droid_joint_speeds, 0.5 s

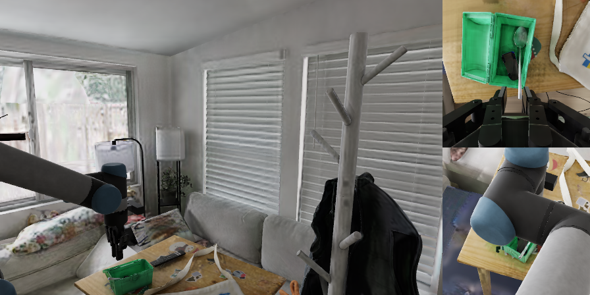R joints -179 -100 131 -120 -90 1, 357 142 146, 0 0 -100, 1 -100 0, 24. Camera -35 -736 632, 70 70 -14, 71 -71 1

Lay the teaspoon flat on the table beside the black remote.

[-0.01, -0.03, 0.02, 0.02, 0.00, -0.02, 0.74]
